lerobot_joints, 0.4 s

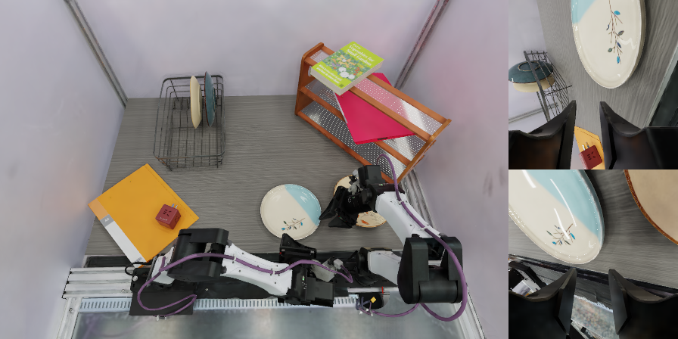R joints 0 64 30 -42 -29 30, 166 -208 68, 21 48 -85, -39 -76 -53, 37. L joints -100 119 79 -44 -62 0, 88 -70 98, 86 -20 -47, -48 -1 -87, 23. Camera -194 16 980, 52 1 -85, -2 -100 -2
{"right_j1.pos": 0.0, "right_j2.pos": 64.1, "right_j3.pos": 30.4, "right_j4.pos": -41.9, "right_j5.pos": -28.6, "right_j6.pos": 30.1, "right_grip.pos": 43, "left_j1.pos": -99.7, "left_j2.pos": 118.5, "left_j3.pos": 79.0, "left_j4.pos": -44.4, "left_j5.pos": -61.8, "left_j6.pos": -0.2, "left_grip.pos": 27}

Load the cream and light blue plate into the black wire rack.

{"right_j1.pos": 0.0, "right_j2.pos": 64.1, "right_j3.pos": 30.4, "right_j4.pos": -41.9, "right_j5.pos": -28.6, "right_j6.pos": 30.1, "right_grip.pos": 43, "left_j1.pos": -101.7, "left_j2.pos": 124.7, "left_j3.pos": 81.0, "left_j4.pos": -49.9, "left_j5.pos": -66.2, "left_j6.pos": -2.3, "left_grip.pos": 27}
